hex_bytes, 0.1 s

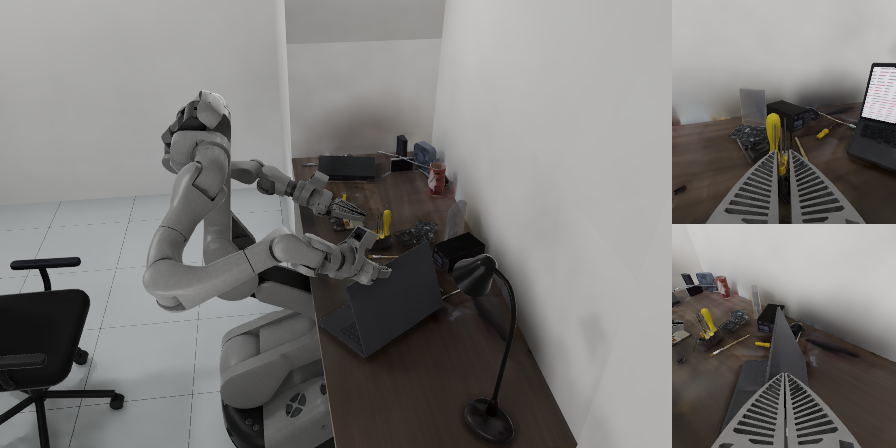R 139 1020 1263, 58 60 55, 69 -1 -72, 0. L 84 1123 1688, 93 32 -20, -21 0 -98, 12. Camera 1239, 0 56 83, 100 0 0

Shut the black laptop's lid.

7EF7C880F800800800FFF800800800800800800E5A
